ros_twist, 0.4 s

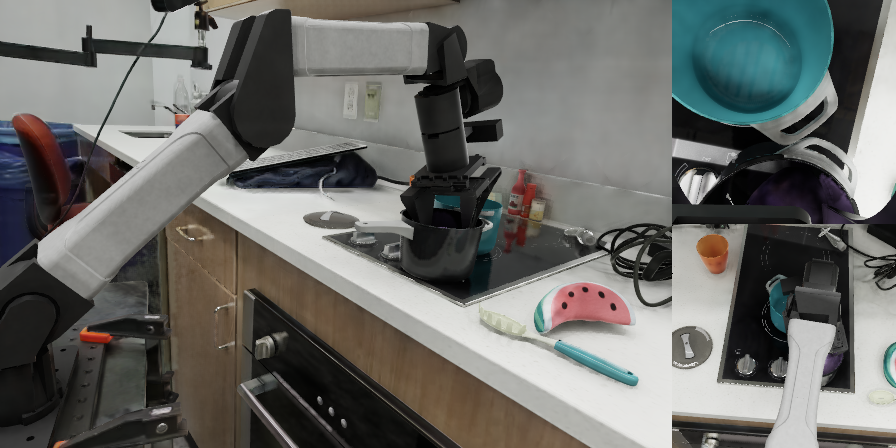R 499 74 55, 35 2 -94, 49 -86 16, 59. Camera 135 -426 234, 35 89 -28, 93 -35 7

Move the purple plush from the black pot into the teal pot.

twist: {linear: {x: -0.028, y: -0.002, z: 0.199}, angular: {x: 0.10, y: -0.43, z: 0.00}}
gripper: {position: 0.055}
